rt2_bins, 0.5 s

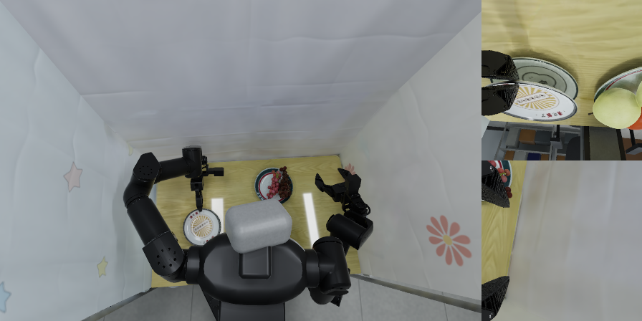R 380 -340 244, 80 21 -57, 26 -97 1, 92. L 219 228 60, -79 -8 -60, -60 -6 80, 4. Camera 57 45 1373, 30 0 -95, 3 -100 1

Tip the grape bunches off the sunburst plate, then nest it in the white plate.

0 128 128 128 128 128 128 0 128 128 114 128 128 128 255
